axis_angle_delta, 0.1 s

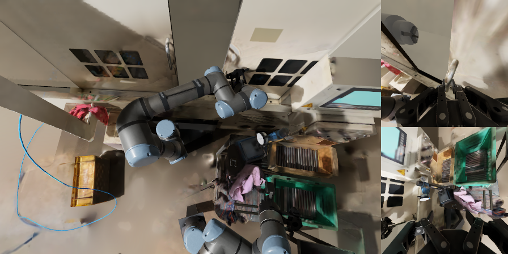R 360 -157 416, 40 40 -82, -29 -80 -53, 88. L 373 410 383, -8 69 -72, 99 12 0, 21. Camera 57 -24 1258, 8 27 -96, 96 -28 0

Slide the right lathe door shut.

right rotation: 0.96 -0.23 0.13 0.1
left position: -0.4 0.0 0.0; rotation: -0.36 0.85 0.39 0.3; gripper: 2.0
